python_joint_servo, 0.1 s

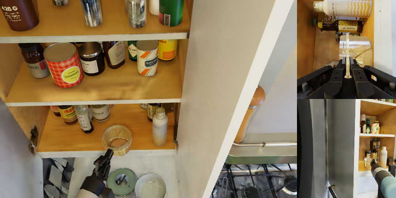R joints -173 -91 131 -219 -127 87, 488 40 626, 86 -51 0, -2 -4 -100, 7. Camera -7 -17 1478, 64 -12 -75, -20 -98 -2
arm.servo_j([-3.027, -1.597, 2.278, -3.824, -2.222, 1.523])
arm.gripper.move(0.007)

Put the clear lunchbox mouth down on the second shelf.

arm.servo_j([-2.898, -1.758, 2.332, -3.715, -2.349, 1.196])
arm.gripper.move(0.000)
